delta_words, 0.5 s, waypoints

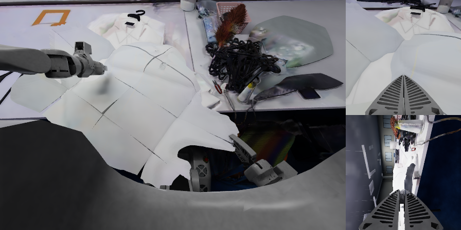R 233 528 196, -42 15 89, 6 99 -13, 11. L -373 532 603, -1 70 72, 100 0 1, 0. Base. Head 0 60. Camera 653, 0 87 50, 100 1 0

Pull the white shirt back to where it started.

R left 2 up 7 away 42 close 4 L left 22 up 4 away 13 tipaway 0 B500500500 E500499
